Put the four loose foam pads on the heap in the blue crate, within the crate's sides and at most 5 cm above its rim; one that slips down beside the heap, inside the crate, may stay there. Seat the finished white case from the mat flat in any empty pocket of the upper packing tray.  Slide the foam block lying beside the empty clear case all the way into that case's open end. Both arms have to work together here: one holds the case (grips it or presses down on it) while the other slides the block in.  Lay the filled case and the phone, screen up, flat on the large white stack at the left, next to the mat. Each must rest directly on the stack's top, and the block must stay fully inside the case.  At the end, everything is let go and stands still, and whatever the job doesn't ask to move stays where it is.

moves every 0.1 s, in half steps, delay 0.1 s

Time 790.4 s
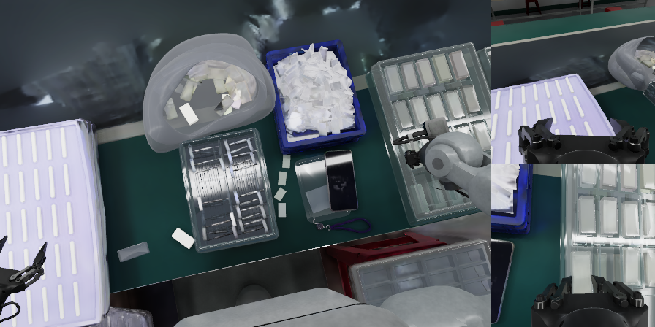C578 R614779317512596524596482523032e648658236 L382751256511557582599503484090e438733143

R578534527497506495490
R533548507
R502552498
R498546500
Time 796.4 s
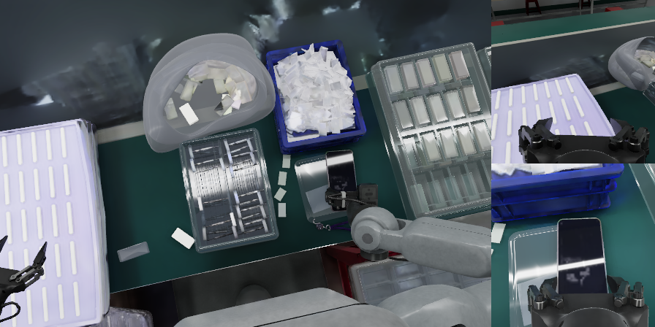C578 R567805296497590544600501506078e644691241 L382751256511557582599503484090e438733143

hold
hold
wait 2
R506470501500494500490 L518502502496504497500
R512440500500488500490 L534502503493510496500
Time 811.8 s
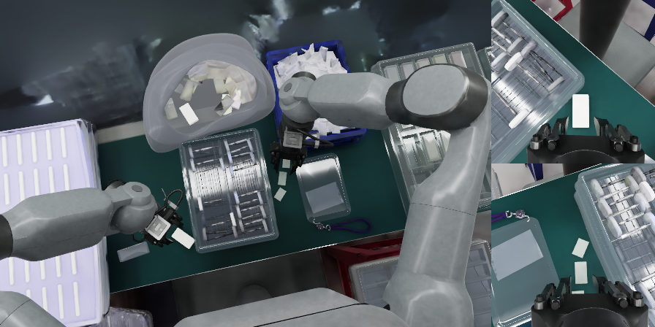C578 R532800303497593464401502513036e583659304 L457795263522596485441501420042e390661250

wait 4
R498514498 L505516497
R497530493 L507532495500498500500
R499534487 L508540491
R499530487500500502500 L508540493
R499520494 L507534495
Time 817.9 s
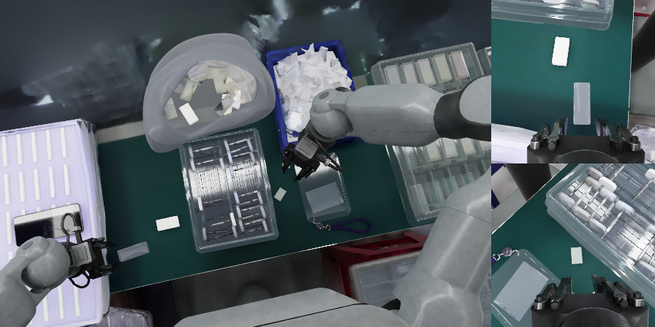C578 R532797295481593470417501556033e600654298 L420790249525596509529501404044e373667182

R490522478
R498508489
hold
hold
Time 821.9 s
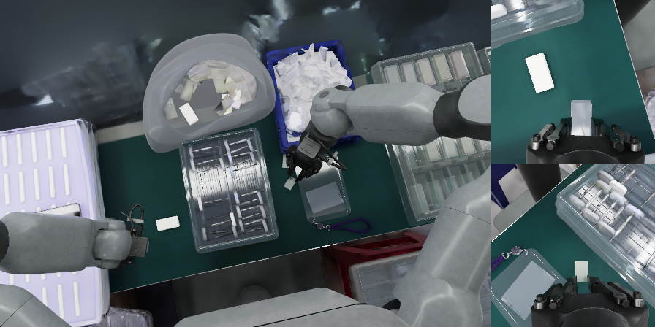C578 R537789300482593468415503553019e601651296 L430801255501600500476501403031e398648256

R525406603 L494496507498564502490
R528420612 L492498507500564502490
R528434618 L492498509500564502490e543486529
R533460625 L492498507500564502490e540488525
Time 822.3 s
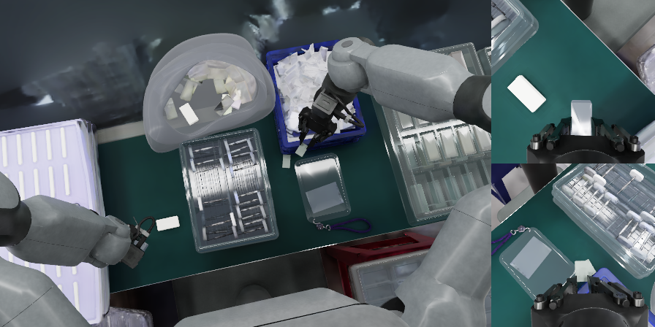C578 R544774320482593468416502554019e602646295 L430801257501600499434500425031e409644265

R532478629 L494498511500564500490
R536500622 L494500509500564500490
R535512616e461568531 L492500511500562502490
R523512586e470564524 L492500509500562502490e513496507
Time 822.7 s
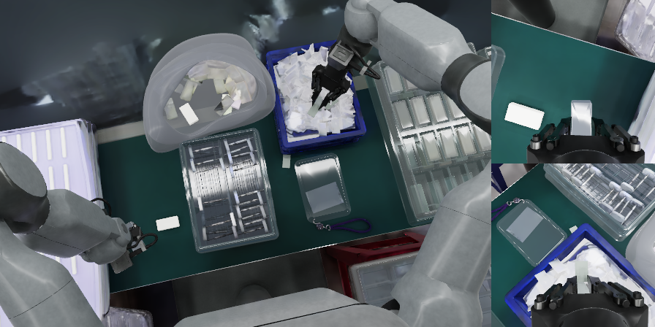C578 R552771345482593469415502553019e596651299 L429800259501600499407500464031e418642270

R510512559 L494500509500562500490e496498497
R501506527500500500517 L496500509500558500490
R498500510500500500517 L495498513502562500490
R494498501500500502513 L494500511500562500490e502498500
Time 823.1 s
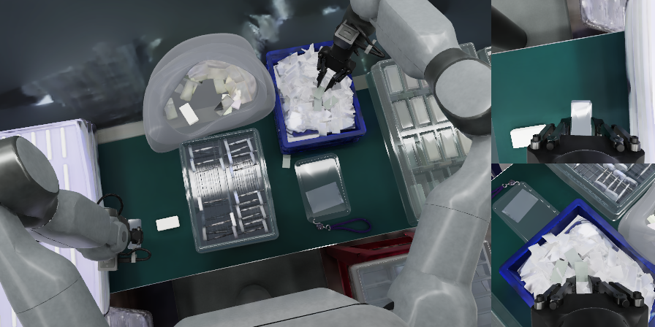C578 R553773352482593469416502554030e592659302 L429800261501600499401501510031e422642272

R496498501 L492502509500560502490e482500490
R496498499 L497500514502560500490
R496496499e511508496 L499500514502562500490
Re511508496 L496500511500560500490e495498497
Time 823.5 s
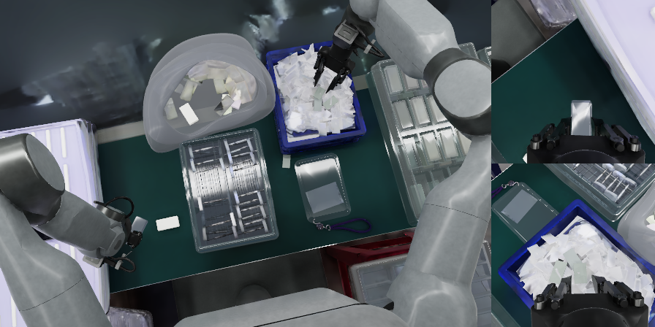C578 R553773352482593469416501554034e592659302 L429800263500600499416500554031e424641273

L494502509500560500490e476500489
L497502516502558498490
L497502514502558500490
L496506511500560500490e494504499
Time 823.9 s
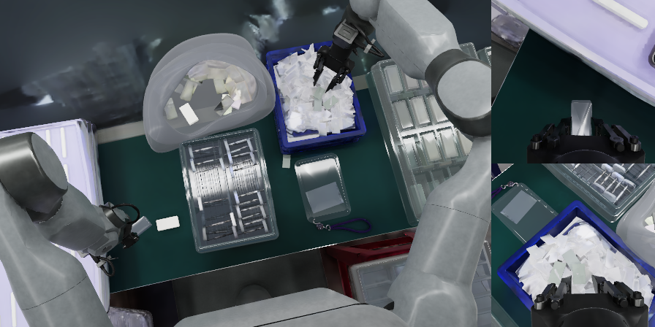C578 R553773352481593469416501554034e593660301 L428801265500600500447500585031e425641273

L496508509500560500490e475504491
L500512512502542500490
L502518509500530500490
L502514502500516500490e479512494
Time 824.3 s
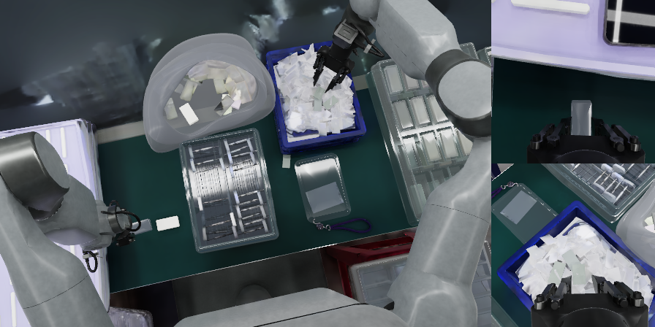C578 R553773352481593469416501554034e593660301 L428803266499600500479500598031e424643273

L500506502e470504488
L502500500
hold
hold
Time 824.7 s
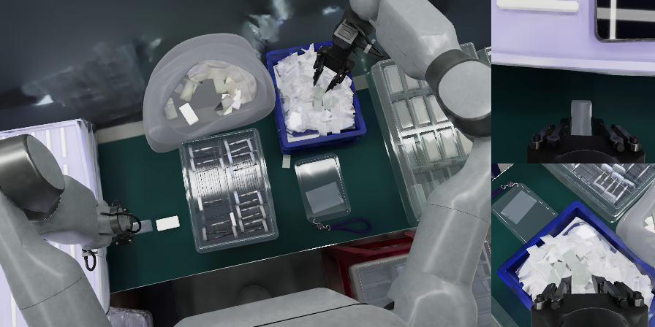C578 R553773352481593469416501554034e594659301 L427804266499600500481500598031e422644272

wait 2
R493494484502496498500 L502500498
R486490470505494497500 L502502500
R467486434509486496500 Le465502482
R455490405511480494500 Le456502476
R443490382511476494500
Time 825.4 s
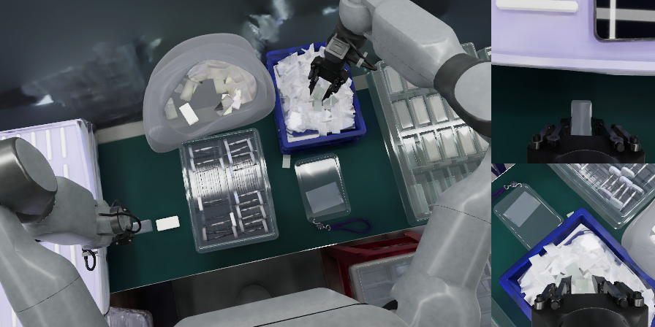C578 R547772340488596474412502548034e598653298 L427804266499600500481500598031e419644271

R443492382513476495500e534464476
R444500384513474497500e522476482
R443510384515472499500 Le478502487
R456546409517470495500 Le475502484
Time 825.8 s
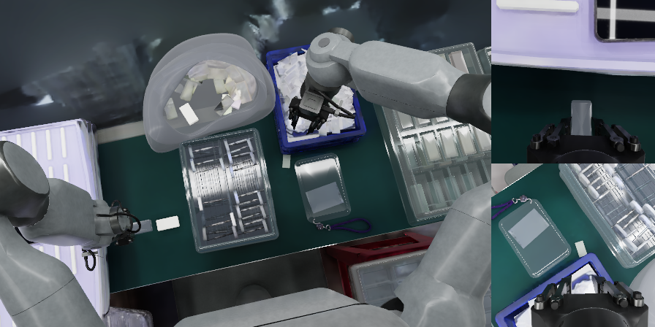C578 R537774319495599484405501532034e601648296 L427804266498600500481500598031e416644269

R468580428515470495500
R485606452513472495500
R496616469511476496500
R504590482507484497500
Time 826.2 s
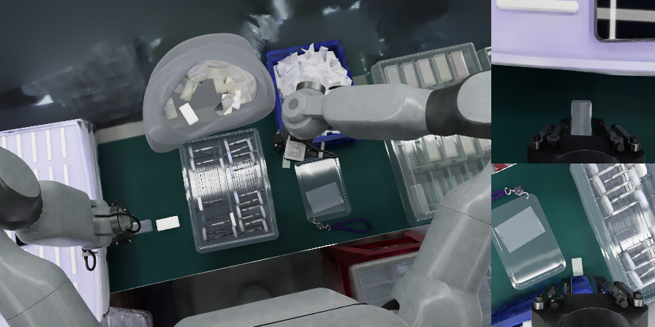C578 R533792311499600497401500514034e596652299 L427804266499600500481500598031e413644268

R505564487505490497500 Le488502491
R500530498502494498500 Le488502491
R501512496
hold
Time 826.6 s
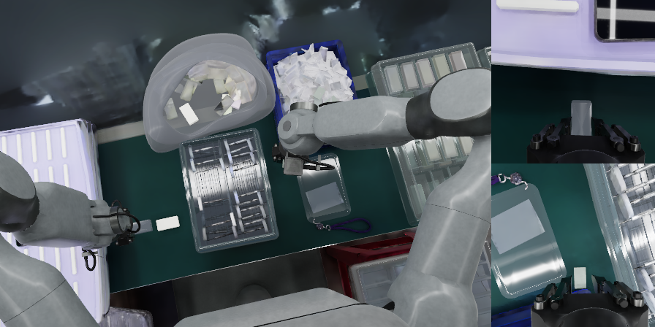C578 R533800310501600498400501509034e592657301 L427804266499600500481500598031e412644267

hold
hold
R500516502
R500530502
R502536498
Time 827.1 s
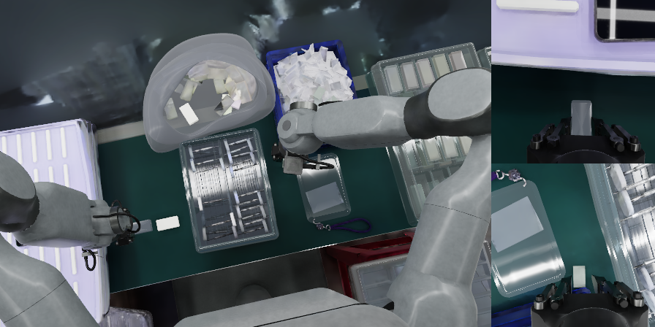C578 R533803310500600498400501509034e591658302 L427804266499600500481500598031e412644267

R502532498
R500520500
R500512500
R500506500
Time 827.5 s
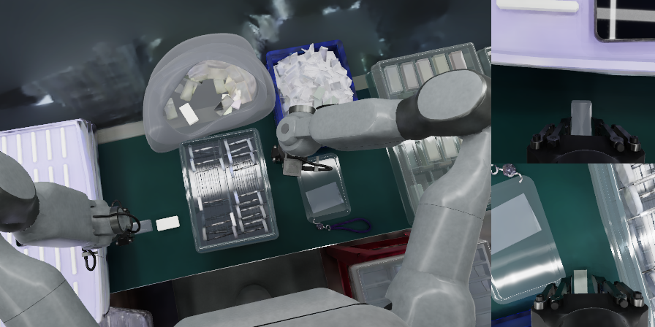C578 R533807310501600498400501509034e589662303 L427804266499600500481500598031e412644267

R500504500
R500504500500500500477
R500504500500500500477
R500504500500500500483
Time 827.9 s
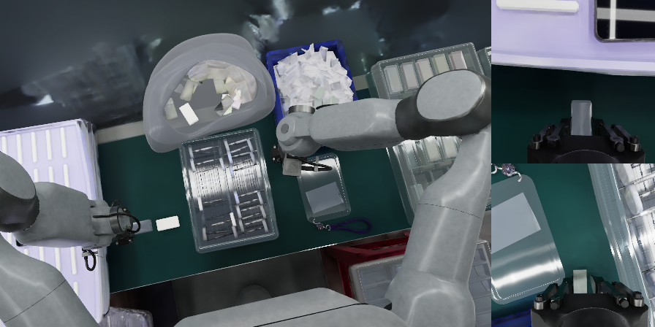C578 R533807310501600498400501509019e589662303 L427804266499600500481500598031e412644267

R500502500500500500492
R500502498500500500492
R500502498500500500492
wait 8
R496494481
R489484463
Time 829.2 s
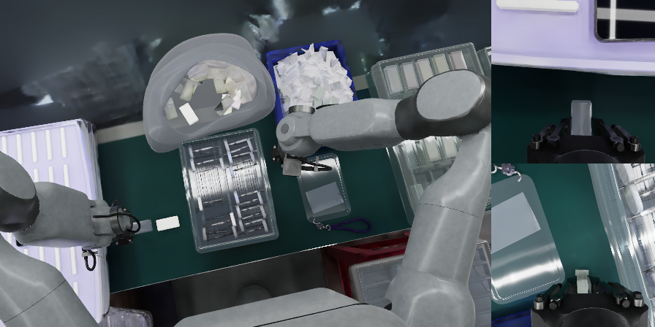C578 R533807309501600499400501509019e590660302 L427804266499600500481500598031e412644267

R494446472
R500414498
R504386527
R509374535
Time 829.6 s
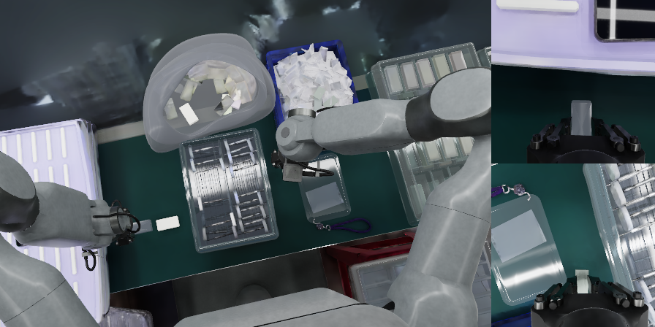C578 R534793306502600497400502508019e594653300 L427804266499600500481500598031e412644267

R524384562
R538402582
R554438605
R562466615
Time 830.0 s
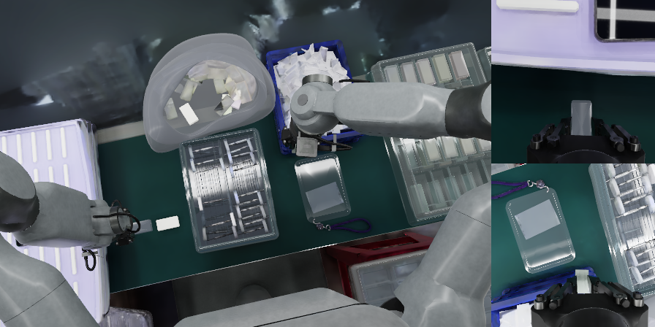C578 R542774322501600497400501507019e602643294 L427804266499600500481500598031e412644267

R569488619
R569494619
R567498612
R566500606
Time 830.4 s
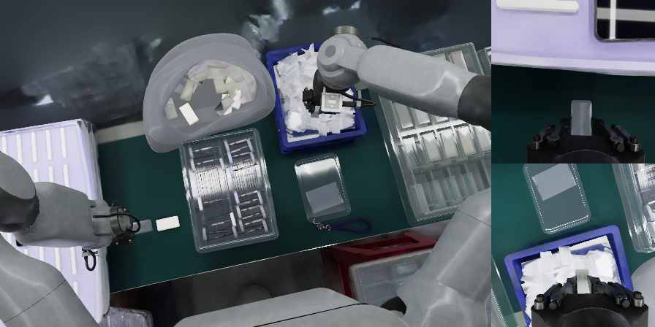C578 R553773341500600498400501508019e604644293 L427804266499600500481500598031e412644267

R549502580
R533502558
R511500527500500498517
R502498511500500498517
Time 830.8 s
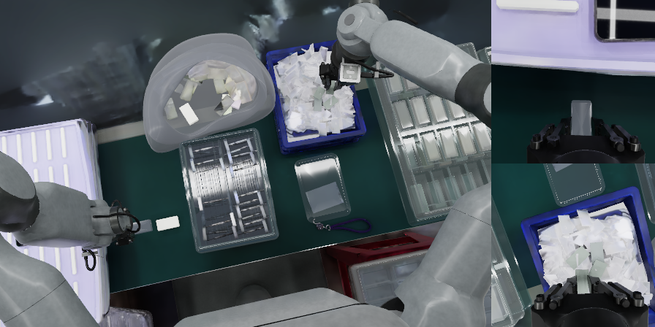C578 R561773353501600498400501509021e603647294 L427804266499600500481500598031e412644267

R496498501500498500513
hold
hold
hold
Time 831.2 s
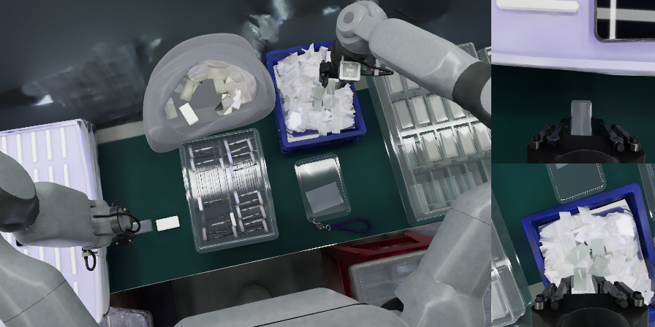C578 R560773353501600498400502508034e602646295 L427804266499600500481500598031e412644267

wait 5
R484488487498506502500
R469476473496512501500
R435462448489520502500
R409456428485526503500
R396456419485526503500
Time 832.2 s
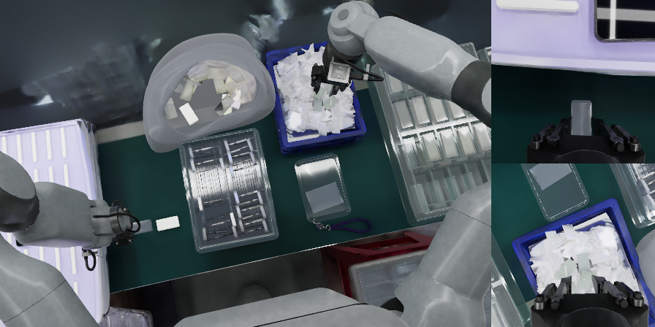C578 R549767343499600490403501524034e600643295 L427804266499600500481500598031e412644267

R397458417485528505500
R397464415484528507500
R397472415484528507500
R396482413484528507500
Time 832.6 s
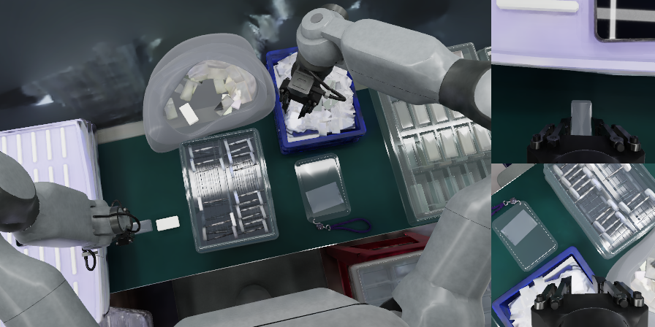C578 R528760326491598480411501546034e595639296 L427804266499600500481500598031e412644267

R396488411486528507500
R396496409486528509500
R397500405486528509500
R399510405485528511505
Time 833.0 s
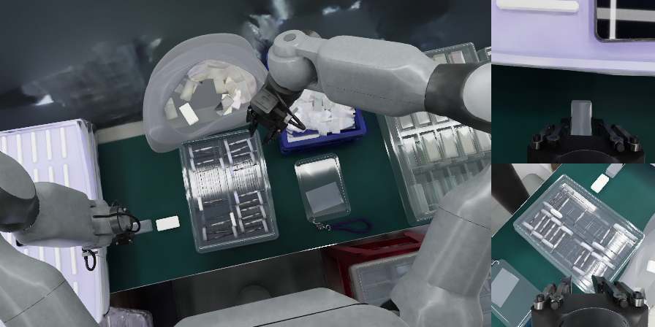C578 R506758310479594475425501566034e591640297 L427804266499600500481500598031e412644267

R398514403485528513505
R405536407485530513505
R407552409485530513500
R418576411485530513500
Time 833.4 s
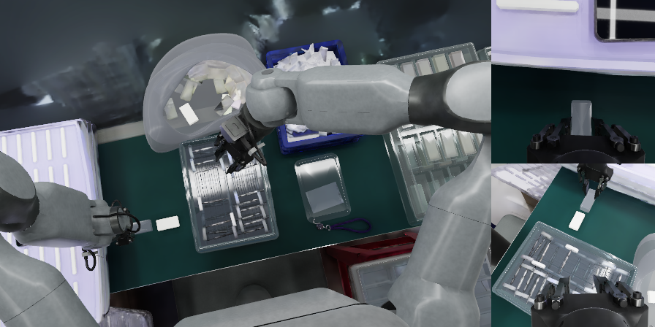C578 R485764294463589474442500582039e588649301 L427804266499600500481500598031e412644267

R426588415487528514500
R432598416487528514500
R432600416489528514500
R435598419489528514500
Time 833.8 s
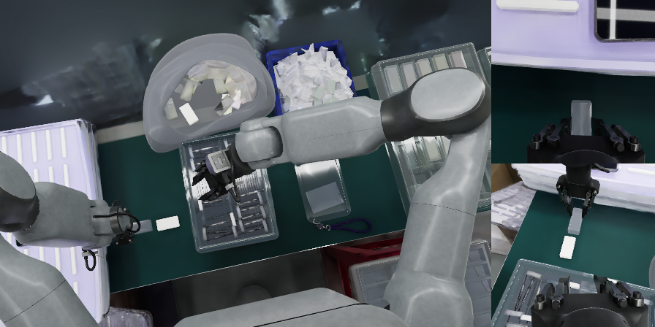C578 R468782282447582480462498593039e584669304 L427804266499600500481500598031e412644267

R436594417489528514500
R452572435492520511500
R468552446492512507500
R483524476497506504500
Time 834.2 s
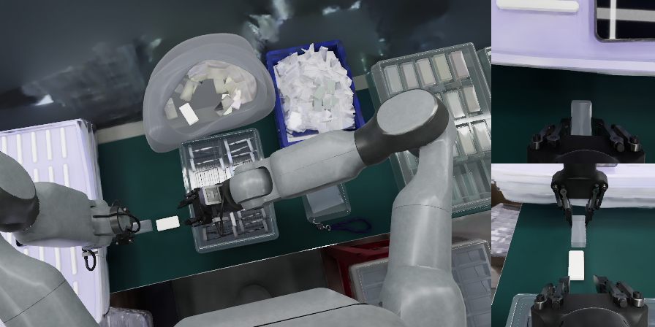C578 R458796271438577485477500597039e579687303 L427804266499600500481500598031e412644267

R495510487
hold
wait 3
R489512496
R477526493498502500500
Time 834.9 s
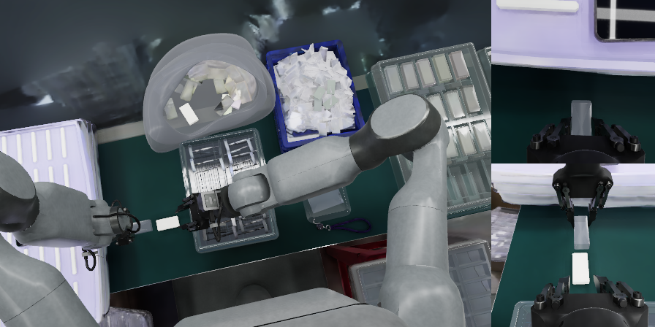C578 R457798270437577485478501598039e577691302 L427804266499600500481500598031e412644267

R471532490
R472532488
R475530491
R479526492
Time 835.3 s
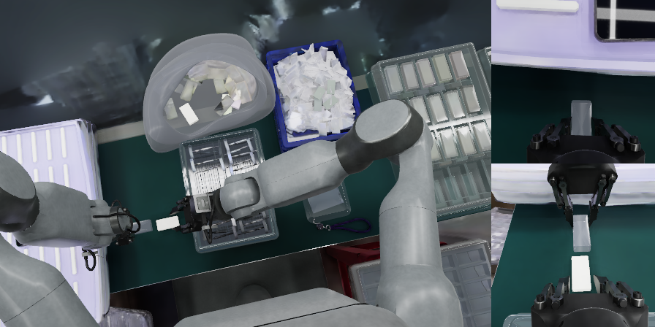C578 R451804268437577485479502598039e572695302 L427804266499600500481500598031e412644267

R489514494
R496504497
R500502500500500498470
R500502500500500498470
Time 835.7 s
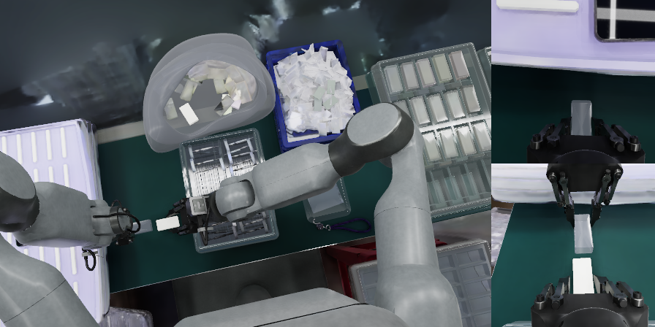C578 R450806268437577485479502598032e570697301 L427804266499600500481500598031e412644267

R500500500500500500479
R502500500500500500493
R502502500500500500492
R502500500500500500492
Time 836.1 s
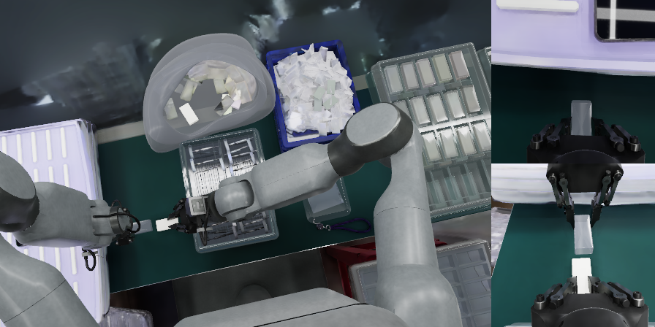C578 R450806268437577485479502598018e569697301 L427804266499600500481500598031e412644267

hold
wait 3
R489498502
R479494504
R481494504
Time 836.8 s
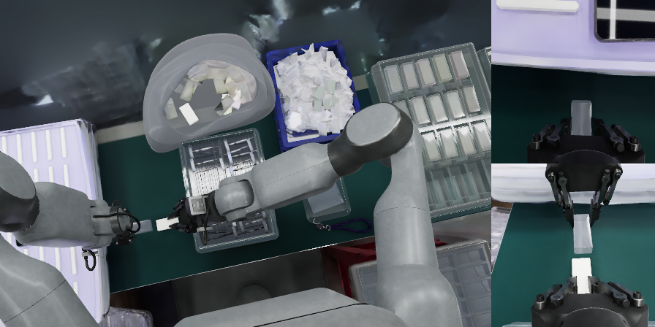C578 R449806268438577485479502598018e569697301 L427804266499600500481500598031e412644267

R488494500
R496498501
R496498501
R496498501
R496496499
hold
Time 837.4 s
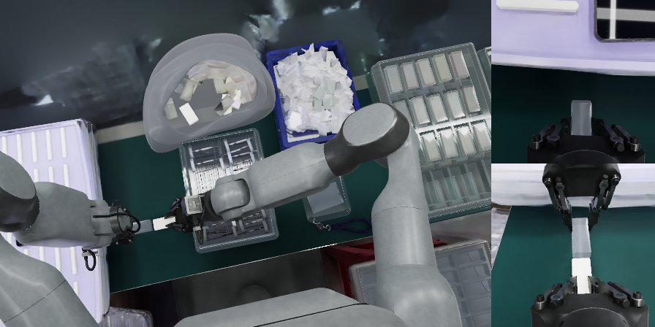C578 R447805268438577485479502598018e567697301 L427804266499600500481500598031e412644267

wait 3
R496500501
R491500502500498500490
R491500502
R489500502
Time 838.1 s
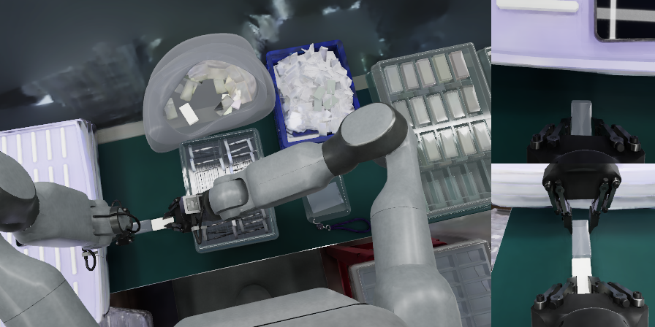C578 R446805268438577485478502598018e566698301 L427804266499600500481500598031e412644267

R490500500
R488500498e499516494
R492502498e504518493
R495502495
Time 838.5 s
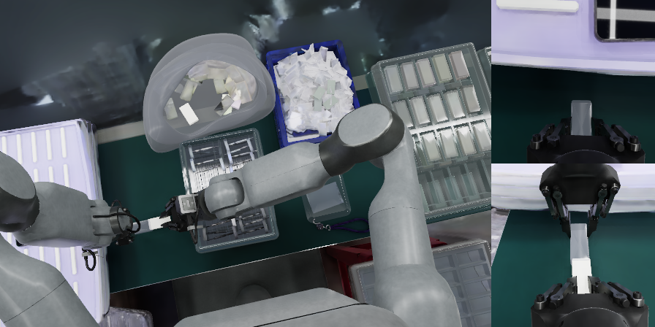C578 R444804268438577485478501597018e566699301 L427804266499600500481500598031e412644267

hold
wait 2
R502502502
R502502502
hold
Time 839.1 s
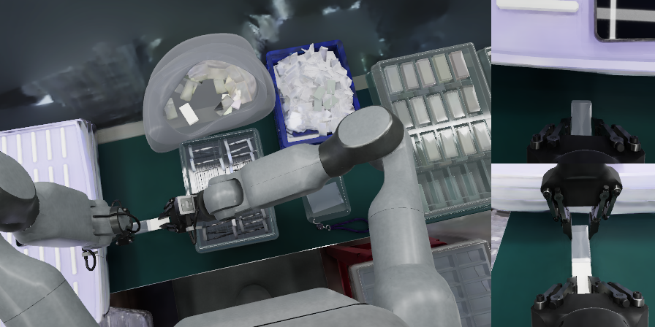C578 R444805268438577485478502598018e566700301 L427804266499600500481500598031e412644267

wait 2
R494500499
R486500497500498500490
R479500494
R477498493
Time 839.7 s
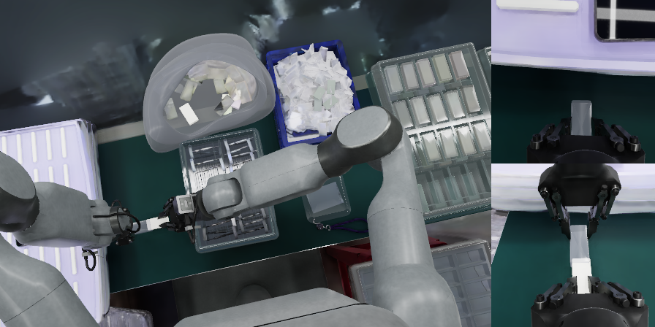C578 R442805268438577485477501597018e564700301 L427804266499600500481500598031e412644267

R485498493500498500514
R493498494500498500514
R496500497500500500511e503508496
Re503508496
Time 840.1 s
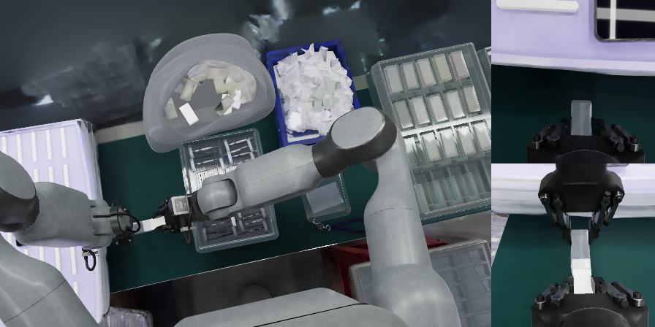C578 R440805268438577484477501597030e563701300 L427804266499600500481500598031e412644267

hold
hold
hold
R522500504500500502500
R543500509499500506500
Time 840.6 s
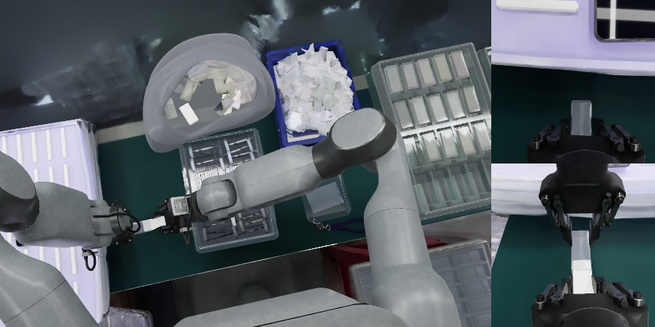C578 R441805267437576484477501597031e565701300 L427804266499600500481500598031e412644267

R555504511499502506500
R552504513499502506500
R529502506500502502470
R512504502500502500470
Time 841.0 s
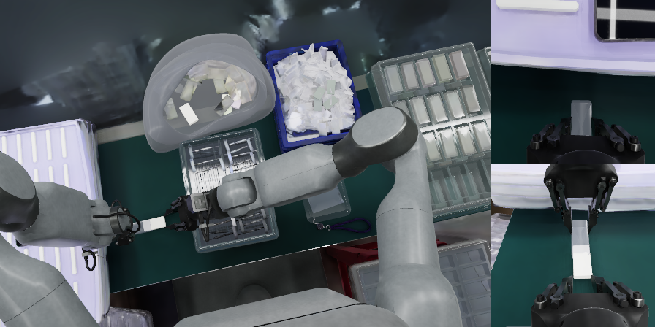C578 R450805269434574484478501598021e572700300 L427804266499600500481500598031e412644267

R485498495499500504480 Le491502494
R473500492498500508500 Le491502494
R467500491498498510500
R468502489498498510500
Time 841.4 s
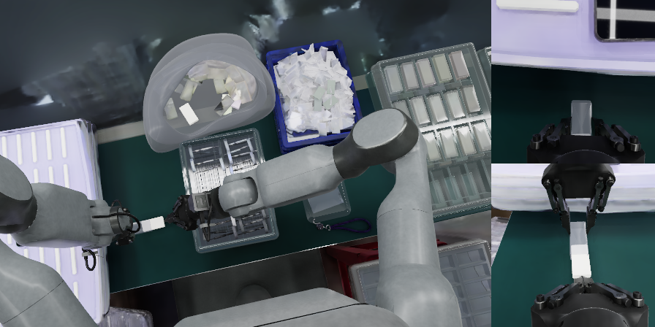C578 R446805269431570483478501597000e573702299 L427804266499600500481500598031e410644266

R477492493498500508500e502520490 L500496498502500492490
R487484493498500508500e512514492 L500490498503500486490
R489468496498500512500 L494480499505500477490
R487458495497500514500 L489474502507500469490
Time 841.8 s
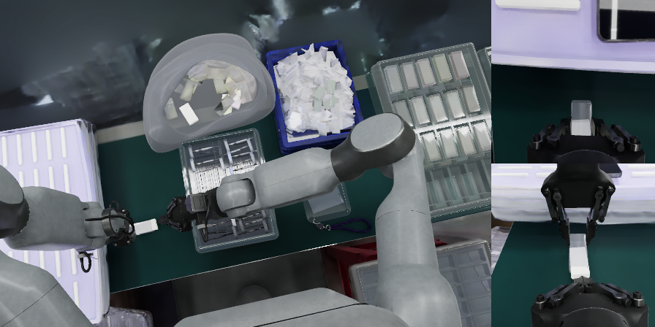C578 R442802268426565482477501597000e573704298 L429802266510599502482500598031e406643262

R483452494497500516500 L482472500508498469490
R478454496496500518500 L481472502509498467490
R480468496498500512500 L484480501505498475490
R485482495498500508500 L481488504505498487490
